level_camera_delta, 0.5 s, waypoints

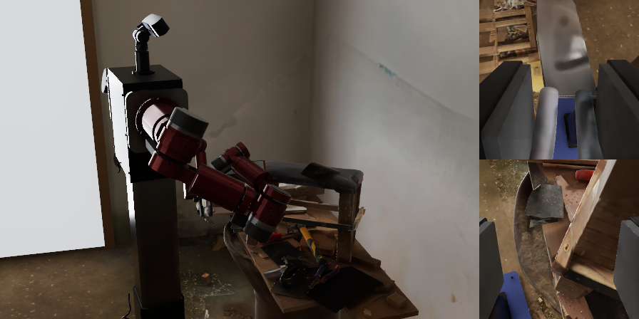R 17 723 1722, 3 71 71, 100 -7 3, 45. L -126 852 1753, 12 75 -65, -97 -7 -25, 24. Camera 997, 0 34 94, 100 0 0

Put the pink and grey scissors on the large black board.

R378599472486467514501 L500500500500500500489
